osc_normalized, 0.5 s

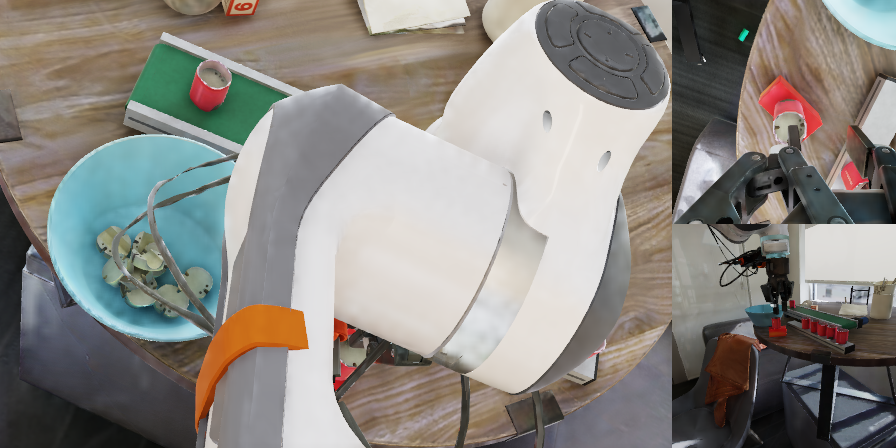R 519 -260 88, -1 0 -100, 100 -9 -1, 41. Camera 298 0 711, 40 -34 -85, -14 -94 31

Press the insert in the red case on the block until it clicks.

[0.000, 0.002, -0.006, 0.002, 0.003, 0.000, 0.08]
